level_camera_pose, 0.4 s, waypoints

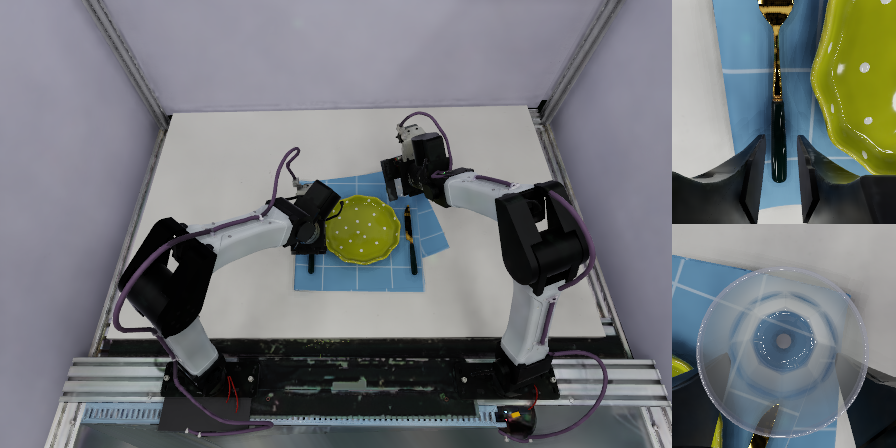R 151 814 586, -25 68 69, 94 0 33, 89. L -86 827 407, 1 91 42, 100 -1 0, 25. Camera 860, -3 87 50, 100 3 0
R538704396475568569594500533089 L478707352501591542600499500025

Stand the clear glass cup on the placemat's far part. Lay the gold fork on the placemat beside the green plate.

R540685391472555579594500533089 L475690352510583554599489499065
